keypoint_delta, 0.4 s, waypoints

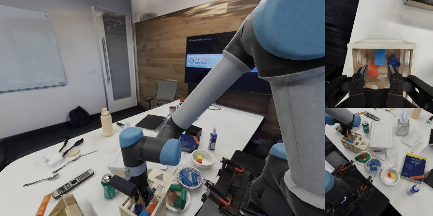R -77 516 347, 7 100 -3, -87 8 48, 37. Camera 684, 0 36 93, 100 -1 0

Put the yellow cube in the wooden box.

R508425497499501501499501501
